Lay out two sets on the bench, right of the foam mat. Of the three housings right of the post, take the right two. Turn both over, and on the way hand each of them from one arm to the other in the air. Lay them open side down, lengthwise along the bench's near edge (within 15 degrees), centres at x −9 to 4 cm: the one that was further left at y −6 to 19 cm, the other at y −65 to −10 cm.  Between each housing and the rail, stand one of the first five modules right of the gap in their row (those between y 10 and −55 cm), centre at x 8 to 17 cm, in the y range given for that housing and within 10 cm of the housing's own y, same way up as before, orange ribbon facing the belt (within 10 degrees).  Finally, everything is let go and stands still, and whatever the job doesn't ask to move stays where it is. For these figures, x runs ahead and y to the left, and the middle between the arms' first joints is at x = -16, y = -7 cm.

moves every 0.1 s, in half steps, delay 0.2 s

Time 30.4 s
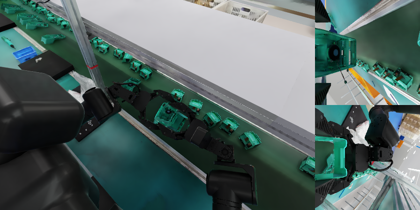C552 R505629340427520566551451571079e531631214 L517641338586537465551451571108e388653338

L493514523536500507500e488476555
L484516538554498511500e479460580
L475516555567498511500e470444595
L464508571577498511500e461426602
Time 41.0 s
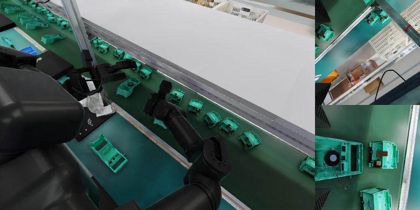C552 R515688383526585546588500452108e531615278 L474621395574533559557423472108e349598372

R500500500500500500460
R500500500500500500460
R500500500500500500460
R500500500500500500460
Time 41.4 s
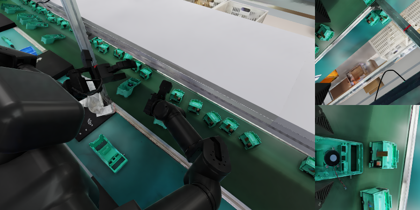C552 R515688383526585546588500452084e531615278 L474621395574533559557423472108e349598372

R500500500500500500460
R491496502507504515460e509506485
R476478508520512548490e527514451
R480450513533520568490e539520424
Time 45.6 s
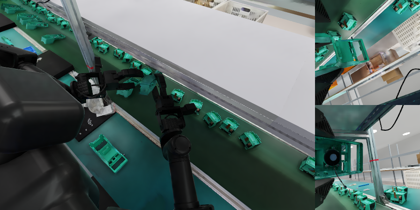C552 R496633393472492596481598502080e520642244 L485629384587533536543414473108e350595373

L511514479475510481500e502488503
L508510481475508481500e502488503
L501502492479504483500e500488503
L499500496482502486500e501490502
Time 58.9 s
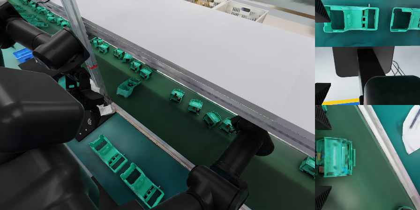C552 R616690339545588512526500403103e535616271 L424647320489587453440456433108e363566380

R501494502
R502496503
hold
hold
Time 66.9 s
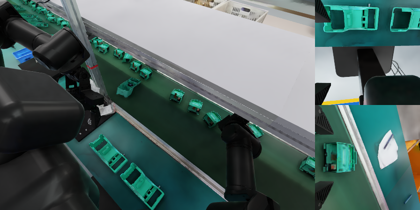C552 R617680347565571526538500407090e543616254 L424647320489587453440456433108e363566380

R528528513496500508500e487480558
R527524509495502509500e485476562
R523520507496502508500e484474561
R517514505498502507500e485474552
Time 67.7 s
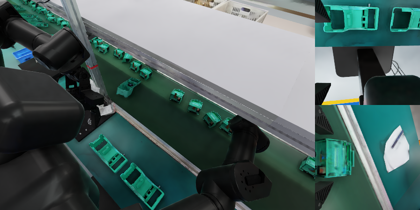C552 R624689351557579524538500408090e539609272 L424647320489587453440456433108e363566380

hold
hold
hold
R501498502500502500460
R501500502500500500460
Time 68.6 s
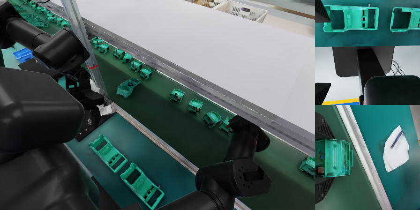C552 R624689351557579523538500408070e538608273 L424647320489587453440456433108e363566380

hold
hold
hold
hold
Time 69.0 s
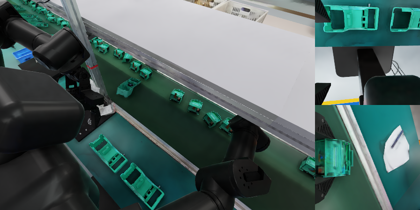C552 R624689351557579524538500408070e538608273 L424647320489587453440456433108e363566380

R501498502e500498503
R505494509503496498490e500498500
R509488521508490497490e503500495
R512480534512484493490e505498491
R510476543515480493490e509498488
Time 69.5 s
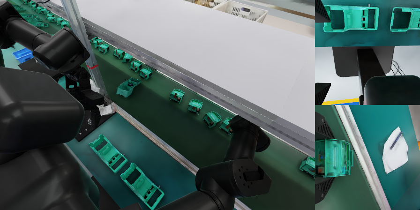C552 R625688352557578526540501408070e539608273 L424647320489587453440456433108e363566380

R510470548515474490490e509498485
R506460556517470489490e512498483
R498454560519464488490e514498479
R487454561519460488490e516498475
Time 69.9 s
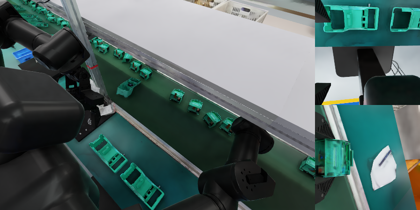C552 R627684362555571544555508417070e540608271 L424647320489587453440456433108e363566380

R475456555519456488490e515498473
R458458553517452489490e513498472
R446462545513450490490e513498472
R432468536511448491490e513498475
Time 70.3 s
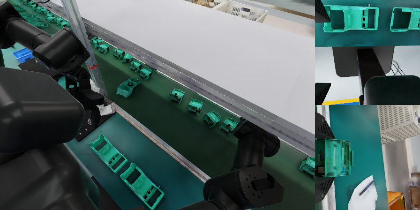C552 R622674374543559568578513439070e543608266 L424647320489587453440456433108e363566380

R421474526511448494490e513498472
R413486512506448495490e512498473
R408492499502448496490e510498474
R405496488500450497490e510498474
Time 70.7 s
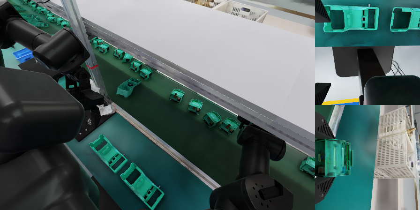C552 R607668382516551585596512474070e545607261 L424647320489587453440456433108e363566380

R410500479502452499490e509498475
R414506471499456498490e507498479
R424510465496462498490e508496481
R433508466496466501490e506496485
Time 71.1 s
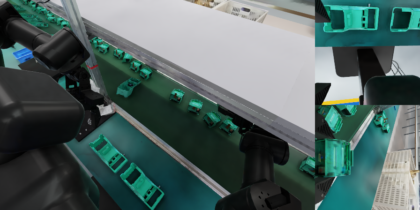C552 R588667379486550586599511510070e547607256 L424647320489587452440456433108e363566380

R448508469496472501490e503498490
R464500477498480501490e504498492
R479498486500488500490e502498493
R491500495e500498497
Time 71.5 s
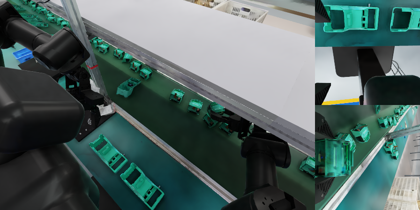C552 R575669373467552579594512532070e548606253 L424647320489587452440456433108e363566380

R497498500
hold
R500496503
R500496503
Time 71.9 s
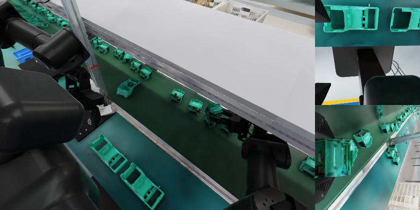C552 R573670371464552577593512535070e548606253 L424647320489587452440456433108e363566380

R500496503
R498496501
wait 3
R478498507502492499490e499500506
R410500522503470495490e493504521
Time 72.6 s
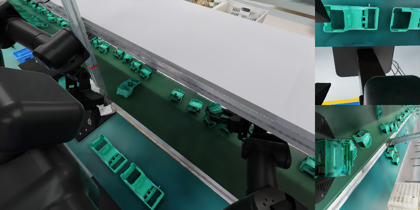C552 R573669371464552577593512535070e548606253 L424647320489587452440456433108e363566380

R318502533506438488490e485508542
R233506526508408484490e475510563
R189514489508386478490e465510576
R182526434507372474490e459508580
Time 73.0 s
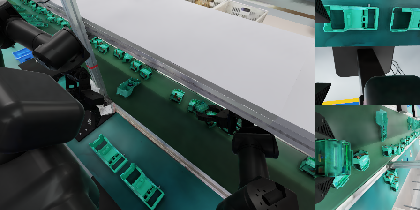C552 R549670375445553565578505562070e546607258 L424647320489587452440456433108e363566380

R211538381506364472490e453504580
R270546345504366469490e449502578
R341552340503374468490e450500569
R406544358504390469490e454498559
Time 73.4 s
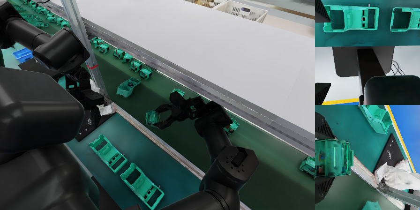C552 R489676357424565502497493600070e538608273 L424647320489587452440456433108e363566380

R455536393503416475490e465496543
R483520437502450483490e479496524
R494508477499480493490e490498510
R499502496
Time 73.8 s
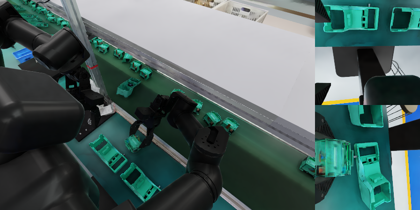C552 R472684331453578458433499574070e530608284 L424647320489587452440456433108e363566380

hold
hold
hold
hold
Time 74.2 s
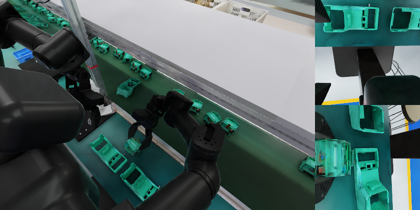C552 R472684330457579456429500570070e529608285 L424647320489587452440456433108e363566380

R499500498500500500533
R499500498500500500533
R500500500500500500530
R501502502500502500515
hold
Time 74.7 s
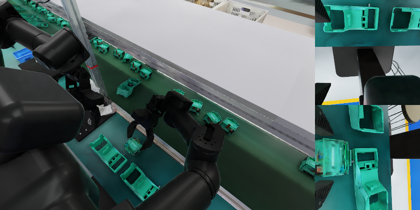C552 R471684329457579456428500570093e529608285 L424647320489587452440456433108e363566380

hold
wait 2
R498498501500506503500e507500492
R497492505495526514500e525502473
R500482513491550525500e545504447
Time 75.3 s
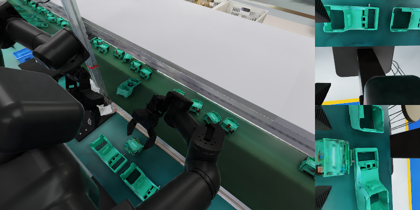C552 R471685330456579456429500571103e530608284 L424647320489587452440456433108e363566380

R518476524486572531500e561504419
R541472536484588535500e568502399
R576474545482600535500e567496381
R608482540478604530500e559490370
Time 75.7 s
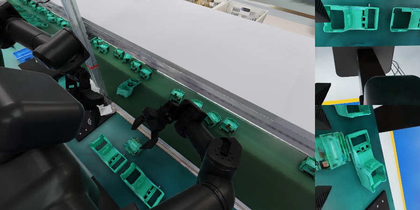C552 R472680335428565476464495593103e538608273 L424647320489587452440456433108e363566380

R632494526476600524500e547484369
R641506509475590520500e533482377
R633514492475578514500e521480394
R605516481479558509500e511480417
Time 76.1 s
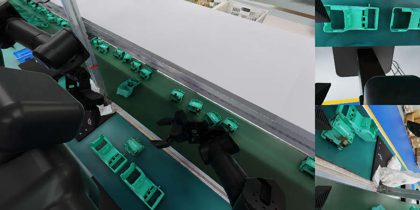C552 R495677344417549527536510593103e549606249 L424647320489587452440456433108e363566380

R562510482487534505500e506486449
R524502492495512504500e502494480
hold
hold
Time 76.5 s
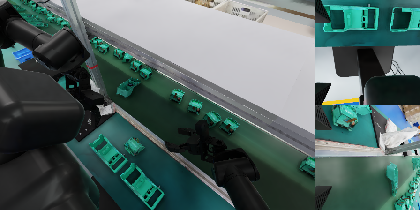C552 R513680341428549549565523572103e552603234 L424647320489587452440456433108e363566380

hold
hold
R501498507500502500500e500500500
R506498521502508499500e499502506
R512496541503514498500e497504510
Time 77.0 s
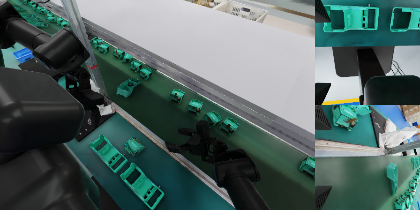C552 R513680341428549549565524572103e552603234 L424647320489587452440456433108e363566380

R518496559502520496500e498508517
R526494576502526496500e497510522
R534490585503530495500e495512527
R539490592503534495500e494514528
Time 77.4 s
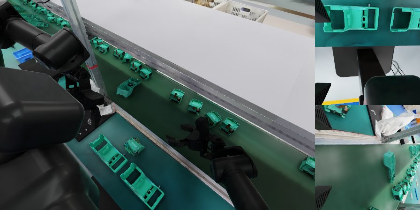C552 R517679351436550558574521563103e551604236 L424647320489587452440456433108e363566380

R544490592501538494500e492514532
R549490591499542496500e490516533
R552488586498544494500e490516536
R552490576496544495500e487518535
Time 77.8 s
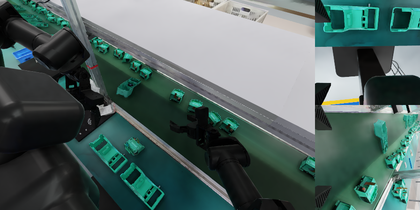C552 R526678369456552573589517541103e550607242 L424647320489587452440456433108e363566380

R549492566495542497500e486518537
R548494554492542496500e484520538
R543496542489542496500e483518536
R536496530488540497500e483518536
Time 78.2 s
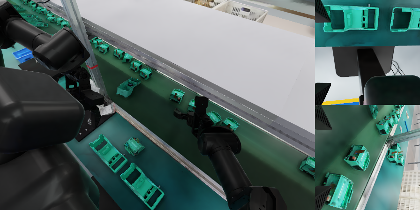C552 R538678383484556581599514510103e547610249 L424647320489587452440456433108e363566380

R532500518488536497500e482518535
R526500507485532497500e481518530
R520502500485530497500e481516530
R512496496486526498500e481514528
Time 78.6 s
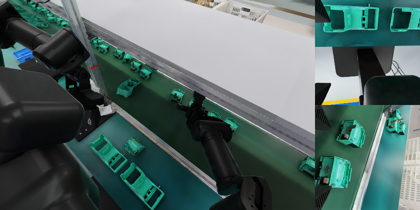C552 R547678388509564576598510480103e544614256 L424647320489587452440456433108e363566380

R509500488486522498500e483514524
R507498489488520497500e483512521
R503498488488516497500e486510518
R500498490492512499500e488508514
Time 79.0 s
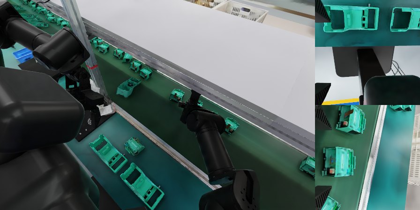C552 R550678386524572565592504462103e540617261 L424647320489587452440456433108e363566380

R501496492494508499500e492506509
R499500493494504499500e495504507
Re498500504
hold
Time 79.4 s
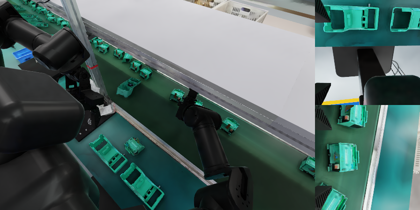C552 R551678383530575559589500454103e538618263 L424647320489587452440456433108e363566380

hold
R503498500
R503498500
R503498500
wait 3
R501504504e498500504
R505514516497498502500e493494521
R508526529494496505500e486488541
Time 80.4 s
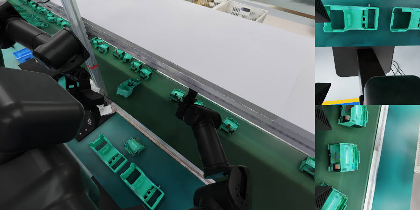C552 R551678383530576558589500454103e538618265 L424647320489587452440456433108e363566380

R513532536491496505500e480480556
R514536535488498504500e475474563
R515530532488498504500e474470564
R515522526490498503500e473470557
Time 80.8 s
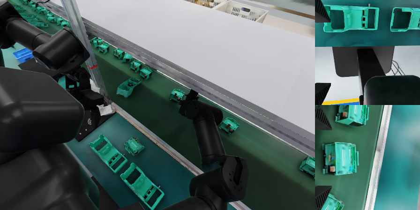C552 R552684389526580554590501456103e535615272 L424647320489587452440456433108e363566380

R515514519493498501500e478476543
R509508511e485484527
R504502505e493492513
hold
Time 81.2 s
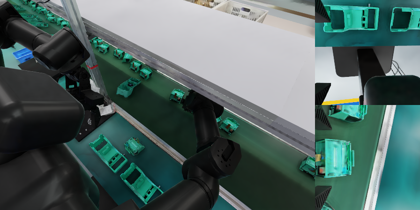C552 R555689393524583550590500457103e531610282 L424647320489587452440456433108e363566380

hold
hold
hold
hold
hold
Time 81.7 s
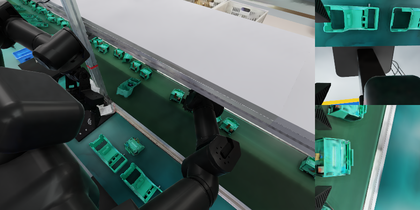C552 R555689393524584550591499457103e530610283 L424647320489587452440456433108e363566380

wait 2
R500500500498500501460
R500500500498500501460
R500500500500500500460
R499502498500500500460
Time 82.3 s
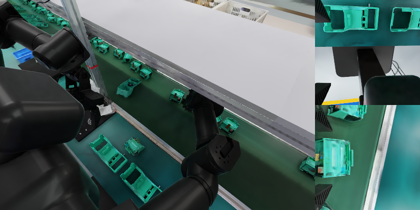C552 R555689394524584549591500458090e530609283 L424647320489587452440456433108e363566380

R500502497498500501460
R502502499498500501460
R502502499500500500460
hold
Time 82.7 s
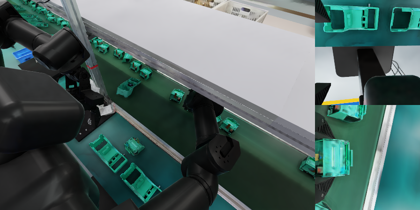C552 R555689394523584549591500458070e530609283 L424647320489587452440456433108e363566380

hold
hold
hold
R503500500e502500499
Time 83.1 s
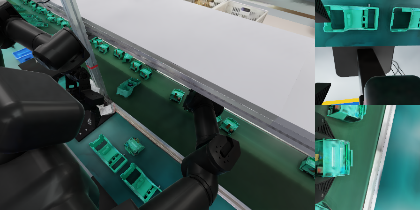C552 R555689394523584550591500458070e530609283 L424647320489587452440456433108e363566380

R511496507506498501490e505500493
R519490518513494500490e511500489
R528482523518490501490e518500481
R528472529523484500490e521500476
R529462531526480497490e525500470
R523458526528476496490e528500465
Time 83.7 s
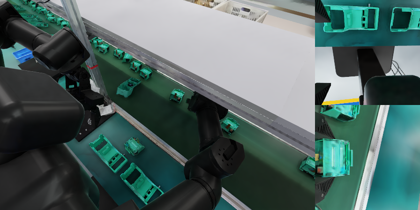C552 R559686398519578559593504464070e532609281 L424647320489587452440456433108e363566380

R513454520528468496490e530498461
R503454510526462495490e529496459
R493454498525458493490e530496457
R479458483522454493490e528496455
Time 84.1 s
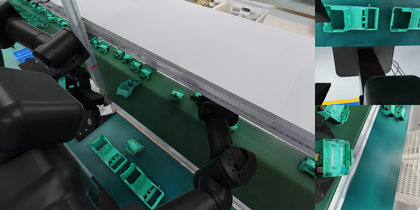C552 R562678403507565576599508485070e538609274 L424647320489587452440456433108e363566380

R468464469517452492490e527494456
R459474454512452493490e524494456
R453482443509452493490e521494458
R455492436507454492490e519494462
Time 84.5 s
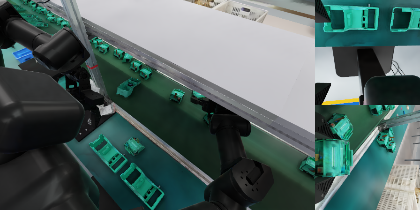C552 R557670398482554582598503520070e543608265 L424647320489587452440456433108e363566380

R458500436502460493490e514494469
R464502442499466493490e510494474
R473498455499474496490e508496481
R483496475500486500490e504498489
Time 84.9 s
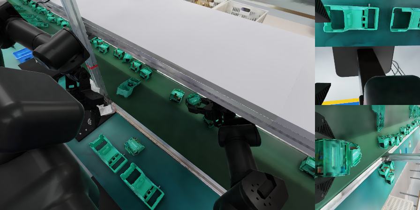C552 R547670386460553575587497549070e546607258 L424647320489587452440456433108e363566380

R491494492e502498496
R494496499
R497496502
R498492504
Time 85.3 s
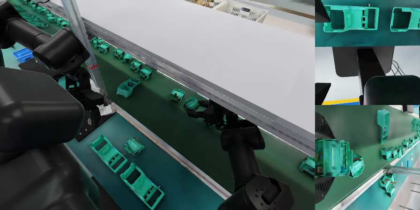C552 R545670381454554570582496557070e547607256 L424647320489587452440456433108e363566380

R495492504
R495492504
R497494502
R500496503
